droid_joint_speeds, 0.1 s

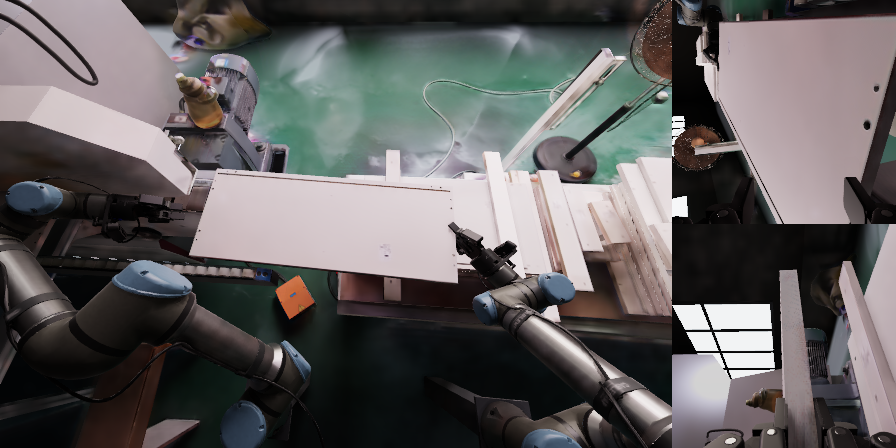R joints -69 -101 -126 -132 249 -90, 575 -196 362, 76 64 0, 0 -1 -100, 19. L joints -32 -130 -53 -146 51 -111, 545 662 446, 15 -89 -42, -7 41 -91, 62. Camera 231 125 1150, 39 7 -92, 7 -100 -4

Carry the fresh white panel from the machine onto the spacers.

[0.00, 0.00, 0.00, 0.00, 0.00, 0.00, 1.00, 0.03, -0.19, 0.06, -0.24, -0.06, 0.23, 0.30]
